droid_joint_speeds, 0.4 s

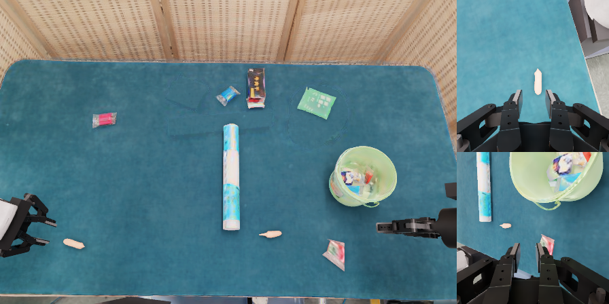R joints -7 -12 -29 -155 31 118 -106, 310 -335 164, 3 63 -78, 11 -77 -62, 22. L joints 24 -18 24 -166 -3 136 102, 217 430 118, -5 -28 -96, -99 15 0, 32. Camera 169 8 872, 36 3 -93, 12 -99 1

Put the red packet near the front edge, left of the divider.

[0.07, -0.09, 0.34, 0.00, -0.43, 0.43, 0.36, 0.74, 0.00, 0.00, 0.00, 0.00, 0.00, 0.00, 0.00, 0.63]
